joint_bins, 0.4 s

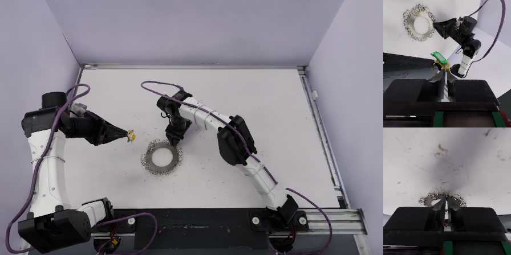R joints 47 147 133 -74 -1 75, 313 76 24, 2 4 -100, -48 -87 -4, 2. L joints 14 66 75 -79 43 -48, 212 221 286, 41 -59 -69, 65 -34 68, 3. Camera -172 9 946, 52 0 -86, -1 -100 0

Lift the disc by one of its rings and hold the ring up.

128 128 127 129 128 128 0 128 128 128 128 128 128 0
